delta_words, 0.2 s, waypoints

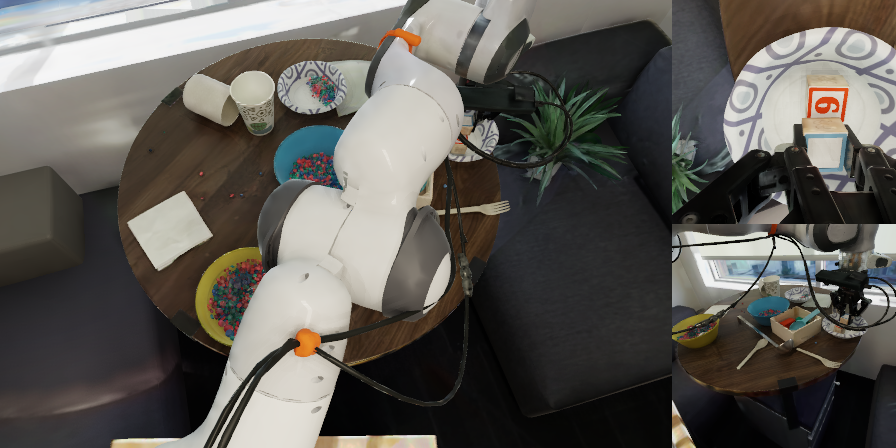R 257 810 631, 1 100 -3, -100 1 9, 29. Camera 861, 0 89 45, 100 0 0

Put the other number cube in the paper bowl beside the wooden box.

R left 4 down 26 away 11 tipaway 2 close 29
